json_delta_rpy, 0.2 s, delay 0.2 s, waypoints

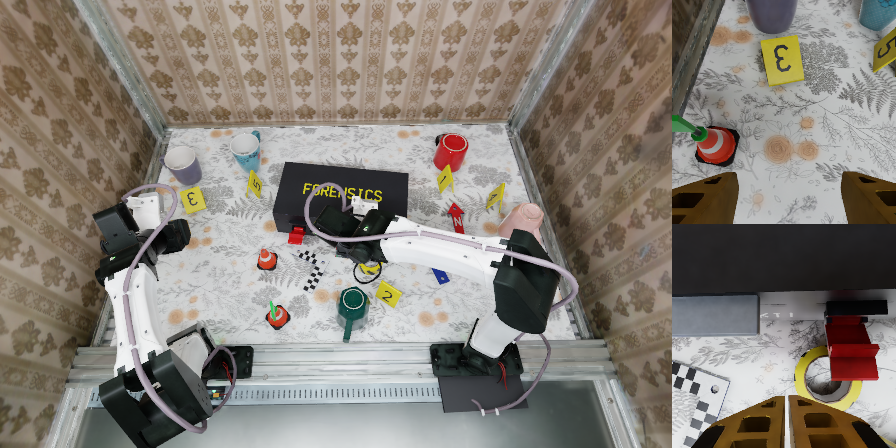R 244 -42 127, 52 -3 -86, -13 -99 -5, 0. L 266 393 161, 72 6 -69, 15 -99 7, 49. Camera -159 8 901, 51 0 -86, -1 -100 -1

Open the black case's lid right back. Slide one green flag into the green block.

{"right": {"position": {"x": 16.3, "y": 36.2, "z": 4.3}, "rotation": {"roll": -2.9, "pitch": -6.6, "yaw": -0.9}}, "left": {"position": {"x": -21.5, "y": 51.5, "z": -11.7}, "rotation": {"roll": 2.9, "pitch": -7.1, "yaw": 1.1}, "grip": 0.61}}
